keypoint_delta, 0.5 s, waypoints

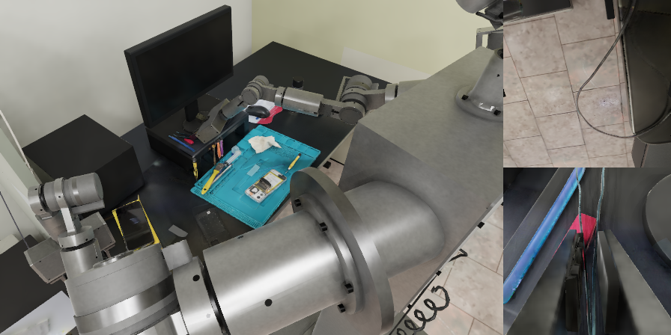R -209 828 953, -70 70 16, 26 4 97, 8. L -407 812 402, -1 100 -1, 76 1 65, 96. Camera 958, 0 72 69, 100 -1 0

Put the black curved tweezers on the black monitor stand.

R500500516505503517502500501
